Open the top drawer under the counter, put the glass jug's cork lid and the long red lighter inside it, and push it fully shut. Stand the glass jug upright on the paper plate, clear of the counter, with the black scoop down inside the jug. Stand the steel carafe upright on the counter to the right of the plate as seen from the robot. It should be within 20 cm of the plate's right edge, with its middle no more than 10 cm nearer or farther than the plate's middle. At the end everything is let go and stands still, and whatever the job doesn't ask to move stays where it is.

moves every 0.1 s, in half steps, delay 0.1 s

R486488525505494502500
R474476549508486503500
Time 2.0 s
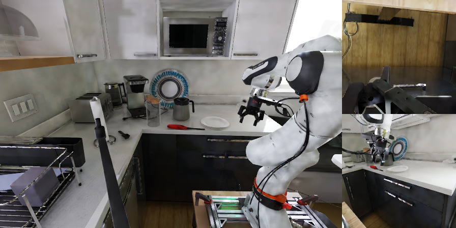C523 R618607461478595479403477499088e614514361

R462466573513480506500
R463470569510482504500
R461470576511482506500
R461468580511480506500
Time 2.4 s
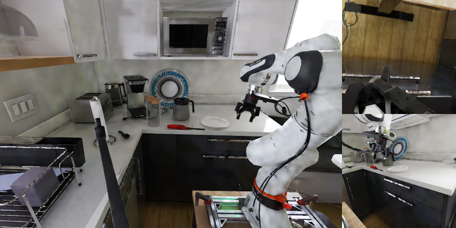C523 R614603468478596482403476491088e615513364

R457462591512478508500
R463468575509482507500
R462470578509480507500
R461468580512478508500
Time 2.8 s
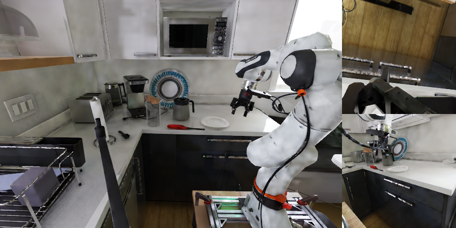C523 R609598478477596485405475480088e615512370

R456464589514476507500
R463470575511480506500
R460472578511480506500
R458472584512478508500
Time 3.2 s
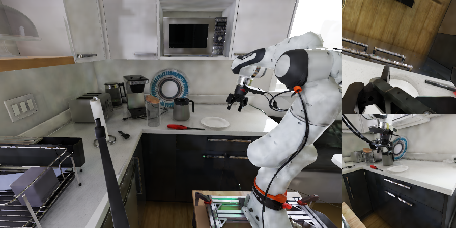C523 R604594488477597488408474469088e614512377

R453470592514474509500
R460476578512480508500
R459478581512478508500
R456478584514476507500
